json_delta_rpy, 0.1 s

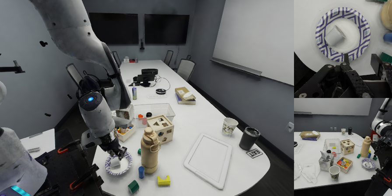R 313 -105 147, 17 7 -98, 41 -91 1, 43. Camera 158 -478 657, 61 64 -46, 72 -69 0

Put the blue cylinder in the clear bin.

{"arm": {"position": {"x": 12.4, "y": -13.1, "z": -5.4}, "rotation": {"roll": 2.0, "pitch": -2.9, "yaw": -1.7}}}
